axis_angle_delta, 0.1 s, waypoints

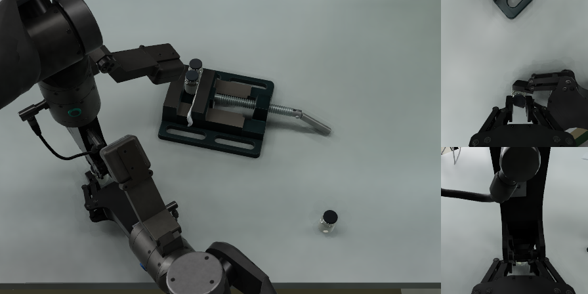R 536 138 17, 76 53 -37, 57 -82 0, 20. L 539 139 41, 2 -3 -100, -82 -57 0, 18. Camera 155 8 735, 51 -4 -86, -1 -100 4

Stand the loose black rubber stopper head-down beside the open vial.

right position: 0.1 -0.1 0.0; rotation: -0.02 0.43 0.90 0.8; gripper: 0.0
left position: 0.0 -0.1 2.6; rotation: -0.93 0.21 -0.29 0.2; gripper: 1.3
